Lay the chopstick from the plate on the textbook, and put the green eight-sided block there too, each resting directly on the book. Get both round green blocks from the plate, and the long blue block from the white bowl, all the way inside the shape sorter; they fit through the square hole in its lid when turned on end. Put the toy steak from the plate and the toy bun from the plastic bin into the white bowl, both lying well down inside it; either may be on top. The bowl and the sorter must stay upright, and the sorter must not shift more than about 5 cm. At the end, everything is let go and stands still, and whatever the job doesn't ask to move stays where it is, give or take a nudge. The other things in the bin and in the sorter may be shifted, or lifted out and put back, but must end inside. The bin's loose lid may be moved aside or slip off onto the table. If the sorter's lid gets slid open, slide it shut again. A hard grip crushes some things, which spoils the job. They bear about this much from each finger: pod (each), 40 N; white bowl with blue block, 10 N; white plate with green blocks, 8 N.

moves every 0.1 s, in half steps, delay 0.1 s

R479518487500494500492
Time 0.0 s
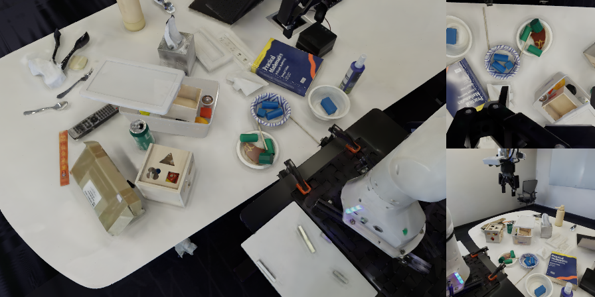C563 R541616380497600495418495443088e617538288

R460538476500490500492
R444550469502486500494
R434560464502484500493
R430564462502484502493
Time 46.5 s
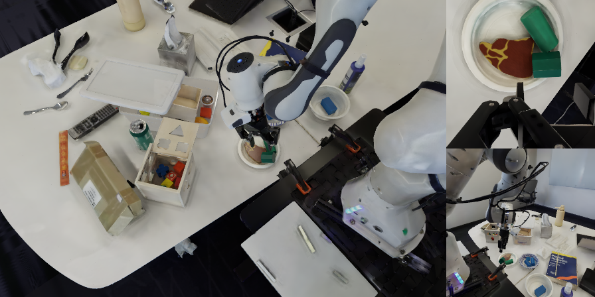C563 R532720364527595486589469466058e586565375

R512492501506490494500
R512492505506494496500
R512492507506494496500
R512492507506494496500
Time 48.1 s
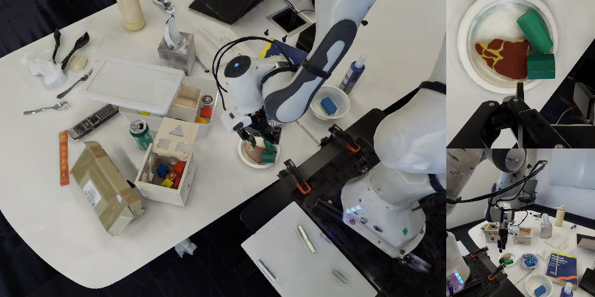C563 R533719364531595490590468469058e586564375

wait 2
R508530498498490496500
R518558499498480492500
R528584494496482492500
R529604490494488492500
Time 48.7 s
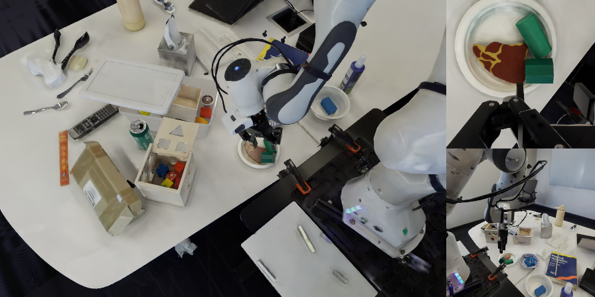C563 R535721364533594493590466473058e585565375

R519596491494496496500
R508582494
R496560494
R490542497
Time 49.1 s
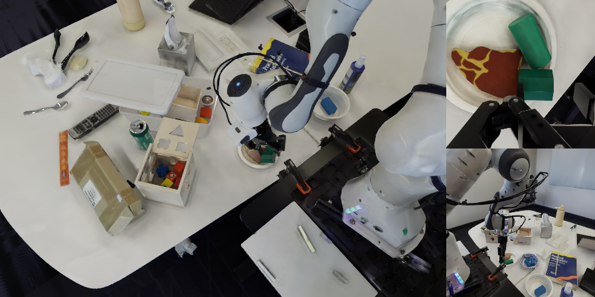C563 R540731363537593493590463478058e581572379

R490530499
R490526497
R492524497496500502460
R492522497496500502460
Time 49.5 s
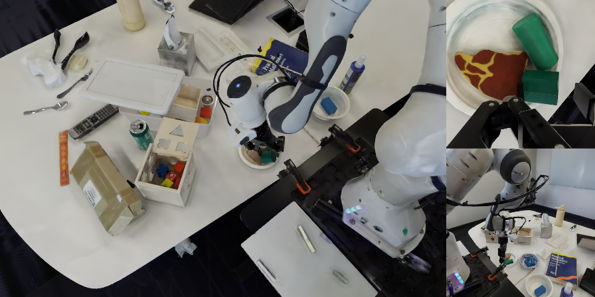C563 R539733363536593493590463477056e580574380

R496518496498500502460
R498510498498500502460
R498510498498500502460
R498510498498502502460
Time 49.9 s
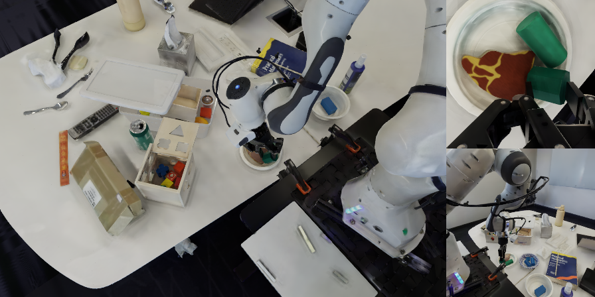C563 R539734363536593493590463478040e579575380

R500512498498502502460
R500512498
R500512496
R500512496
